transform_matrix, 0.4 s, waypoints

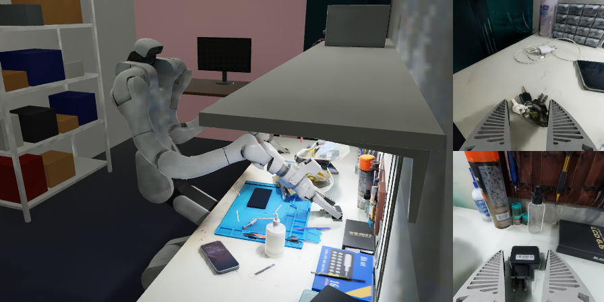R 481 -72 30, 76 20 -61, 25 -97 0, 84. L 176 556 21, 66 43 -62, 54 -84 0, 80. Base. Camera 477 -1377 709, -28 90 -34, 95 30 0
right matrix: 0.594 0.252 0.764 0.481 0.155 -0.968 0.198 -0.072 0.789 0.001 -0.614 0.030; gripper: 0.084
left matrix: 0.521 0.542 0.660 0.176 0.334 -0.841 0.427 0.556 0.786 -0.002 -0.619 0.021; gripper: 0.080
base: 0.000 0.000 0.000

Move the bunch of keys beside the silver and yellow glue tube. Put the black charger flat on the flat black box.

right matrix: 0.594 0.251 0.764 0.481 0.154 -0.968 0.198 -0.072 0.789 0.000 -0.614 0.027; gripper: 0.085
left matrix: 0.521 0.541 0.660 0.176 0.332 -0.841 0.427 0.555 0.786 -0.003 -0.618 0.018; gripper: 0.081
